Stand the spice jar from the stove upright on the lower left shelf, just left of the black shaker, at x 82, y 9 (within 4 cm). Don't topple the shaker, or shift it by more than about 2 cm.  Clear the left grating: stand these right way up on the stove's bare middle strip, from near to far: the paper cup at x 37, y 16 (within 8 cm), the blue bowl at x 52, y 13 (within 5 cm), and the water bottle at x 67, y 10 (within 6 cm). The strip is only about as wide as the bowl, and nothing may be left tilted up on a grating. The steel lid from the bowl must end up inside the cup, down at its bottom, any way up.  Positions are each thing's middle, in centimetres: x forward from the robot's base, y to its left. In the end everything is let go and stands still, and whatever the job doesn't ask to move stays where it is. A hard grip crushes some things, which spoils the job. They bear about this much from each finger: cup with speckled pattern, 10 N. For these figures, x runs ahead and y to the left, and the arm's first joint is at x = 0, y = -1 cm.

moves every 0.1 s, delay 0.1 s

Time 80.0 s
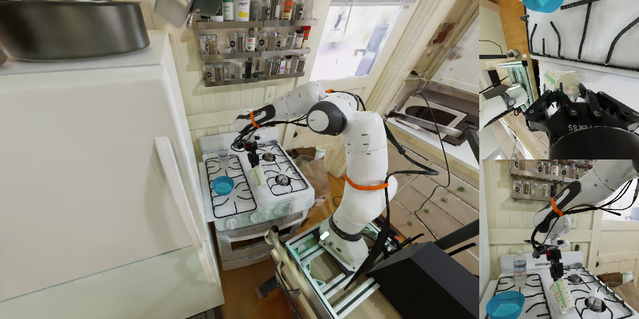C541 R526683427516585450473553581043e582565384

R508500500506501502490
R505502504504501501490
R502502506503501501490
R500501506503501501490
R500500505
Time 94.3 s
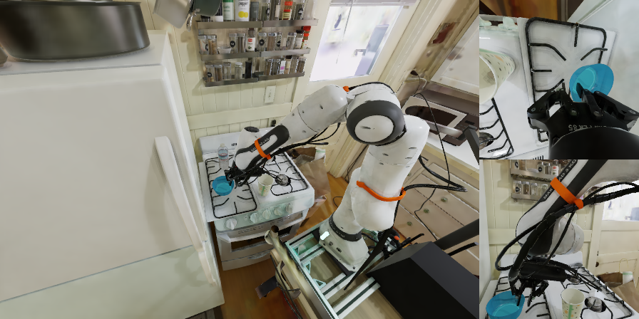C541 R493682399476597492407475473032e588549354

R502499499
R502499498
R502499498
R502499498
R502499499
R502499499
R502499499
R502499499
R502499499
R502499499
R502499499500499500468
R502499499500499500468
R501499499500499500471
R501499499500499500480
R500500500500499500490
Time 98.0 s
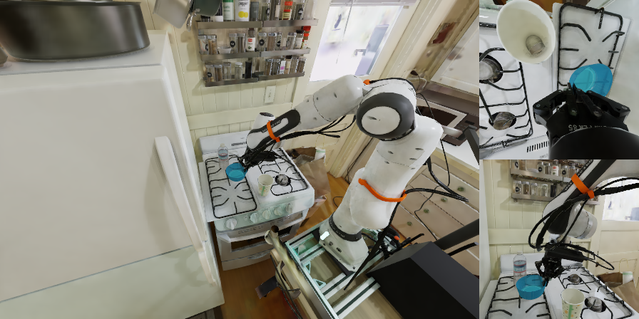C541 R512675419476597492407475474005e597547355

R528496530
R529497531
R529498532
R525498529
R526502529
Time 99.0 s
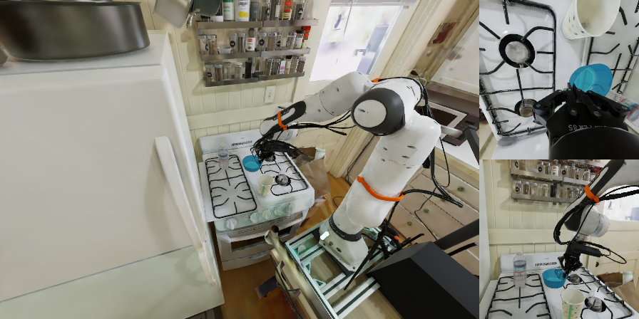C541 R535677439475597491407474473005e600547360

R512532516
R505529513
R499526512
R496523512
R495520512
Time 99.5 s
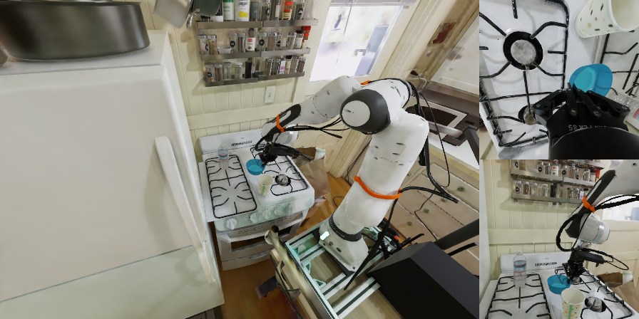C541 R540687440476596489407473473005e597549365

R495515512
R495513512
R495511513
R495509513
R496510513
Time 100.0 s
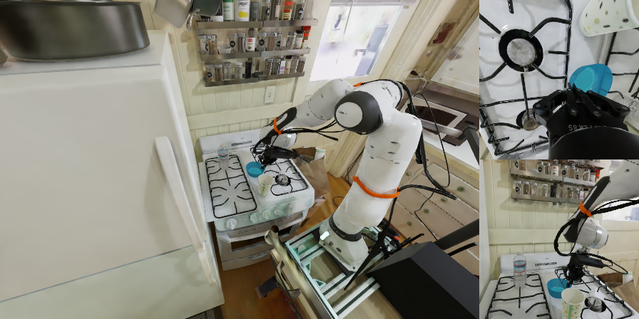C541 R540691440476596489407474473005e594551367

R496511513
R496510513
R495509513
R495508513
R495507513
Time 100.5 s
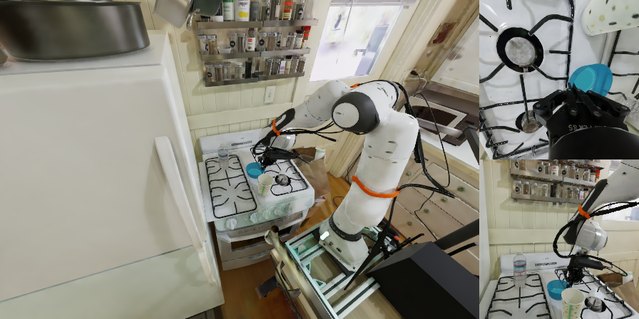C541 R540693440476596489408473473005e593552368

R496507512
R496507512
R496507512
R496507512
R496507512
R497507510
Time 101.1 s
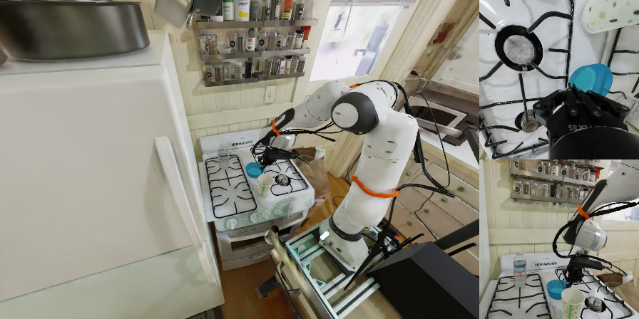C541 R539694441475596490408473473005e593552368

R499506507
R500506505
R501506504
R501506504
R501506504500501499521
R501506504500501499521
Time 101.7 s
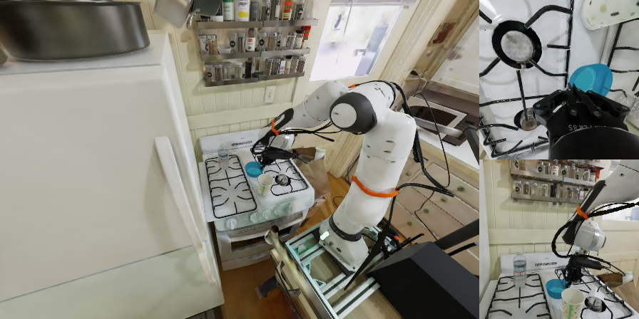C541 R538694442475596491408473473005e592552369

R501506503500501499520
R499503502500500499511
R497497501
R497494501
R499493500
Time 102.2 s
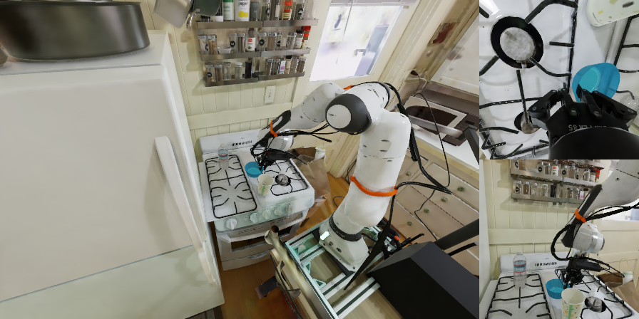C541 R539697443476597491407475473026e590554371

R500495498
R501496497
R502496496
R502496496
R502497496
R502498496
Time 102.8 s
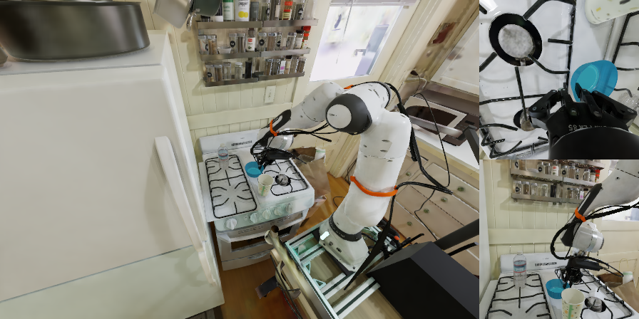C541 R538696444476597492407474473026e590554371

R503499496
R503500496
R503500497
R502500499
hold
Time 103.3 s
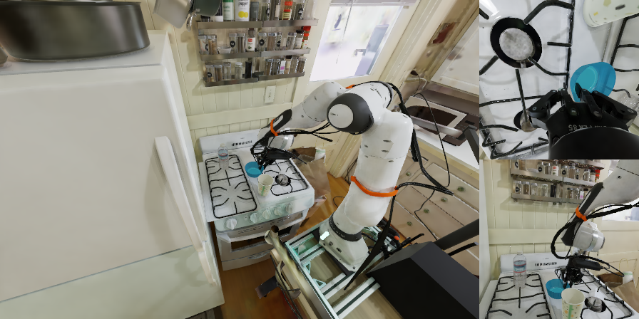C541 R538695443476597491407474473026e591553370

hold
hold
R502496501
R503491501
R505478502
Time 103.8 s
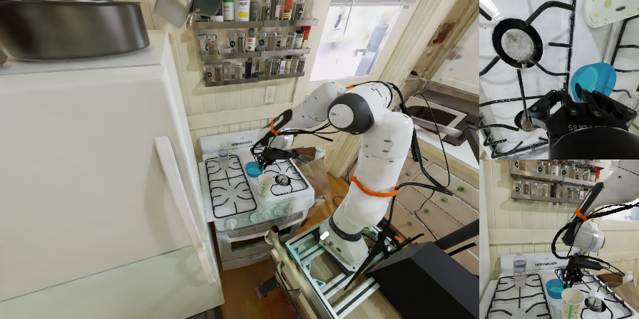C541 R539695443476597491407475473026e592553369

R507466503
R500454502500501501530
R492446501500501501530
R478440500500500501527
R467437501500500501518
